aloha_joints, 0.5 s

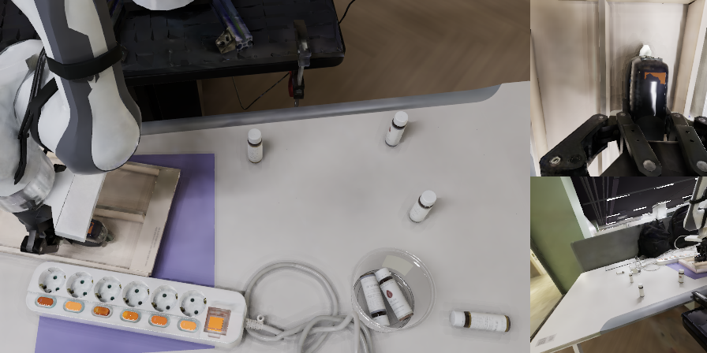R joints -7 33 -12 -137 31 165 61, 429 -189 30, -1 2 -100, 95 -31 -2, 35. Camera 763 73 788, -45 6 -89, 14 99 0
[-0.118, 0.569, -0.204, -2.386, 0.533, 2.885, 1.064, 0.39]

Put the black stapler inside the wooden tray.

[-0.110, 0.578, -0.204, -2.392, 0.533, 2.923, 1.067, 0.56]
